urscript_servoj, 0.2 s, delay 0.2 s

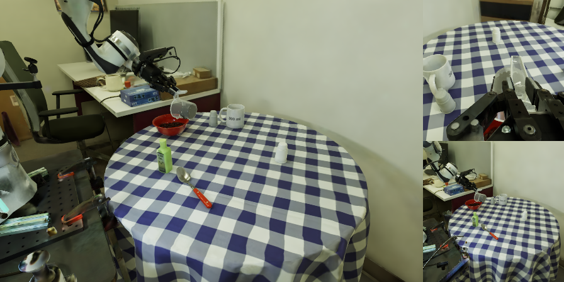R joints 53 41 -15 -99 -54 104 -43, 581 210 194, 37 -83 -43, -91 -41 0, 23. Camera 183 -642 468, 49 73 -47, 83 -56 0
servoj([0.9324, 0.7101, -0.2681, -1.7324, -0.9352, 1.8164, -0.7426])
rq_move(187)

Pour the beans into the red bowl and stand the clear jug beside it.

servoj([1.0242, 0.9448, -0.2943, -1.5312, -0.9768, 1.6006, -0.7007])
rq_move(255)
